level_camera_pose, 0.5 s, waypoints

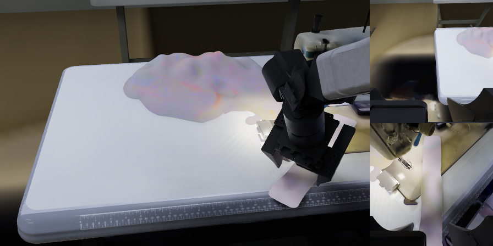R 209 462 487, 34 83 45, 79 1 -61, 74. L -328 260 391, -8 65 75, 99 1 10, 73. Camera 489, 0 58 81, 100 0 0
R552615372534583545579501439074 L418565348492565575599501510073

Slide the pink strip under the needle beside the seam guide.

R553621370536584541578497437074
